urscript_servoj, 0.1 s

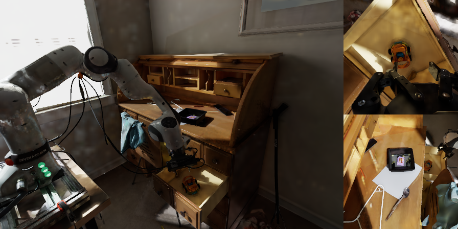R joints -8 63 -25 -100 81 153 -141, 515 -352 209, 24 0 -97, -72 67 -18, 65. Camera -43 -804 847, 69 62 -38, 65 -76 -6
servoj([-0.1333, 1.1002, -0.4449, -1.7486, 1.4158, 2.6714, -2.4677])
rq_move(61)

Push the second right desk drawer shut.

servoj([-0.2211, 1.0080, -0.4428, -1.8980, 1.4556, 2.5071, -2.2958])
